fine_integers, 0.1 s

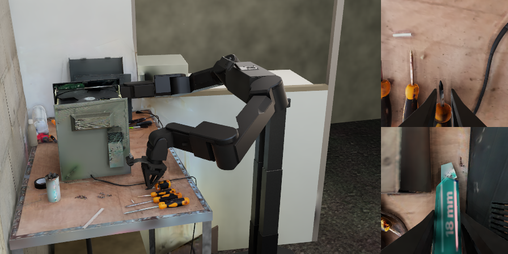R 673 -540 21, 48 -6 -88, -12 -99 0, 32. L 582 233 27, 23 3 -97, 12 -99 0, 19. Base. Camera 846 1683 783, -26 -90 -34, -96 28 0
67301,-53981,2079,30080,-1855,7707,3174,58228,23319,2673,-30964,-1851,-3716,1923,0,0,0

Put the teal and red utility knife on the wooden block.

67330,-54315,4934,30057,-1767,7619,0,58398,22857,5958,-31005,-1589,-4331,2046,3,-1,-8
